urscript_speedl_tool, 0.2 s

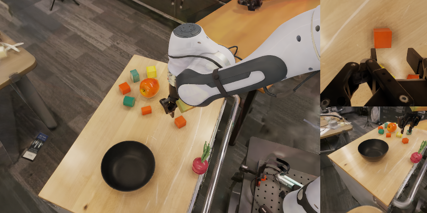R 65 739 529, 0 100 0, -87 0 -49, 51. Camera 817, 0 80 60, 100 0 0

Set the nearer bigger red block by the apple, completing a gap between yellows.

speedl(in_tool([-0.001, 0.002, 0.001, 0.00, 0.02, 0.01]), a=5)
rq_move(106)
